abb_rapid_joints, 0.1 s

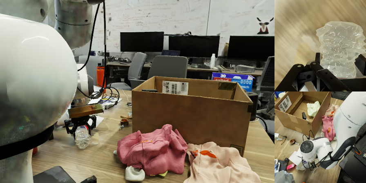R joints 38 43 12 -114 -22 155 -7, 366 468 36, 1 1 -100, -95 30 0, 64. Camera 8 -257 469, 68 68 -27, 71 -71 0
MoveAbsJ [37.8,43.4,12.2,-113.7,-21.6,155.1,-6.6], vmax, fine, tool0;
g_MoveTo 64.1;

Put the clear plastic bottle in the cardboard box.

MoveAbsJ [36.1,35.4,15.1,-118.4,-19.8,151.1,-6.9], vmax, fine, tool0;
g_MoveTo 24.7;
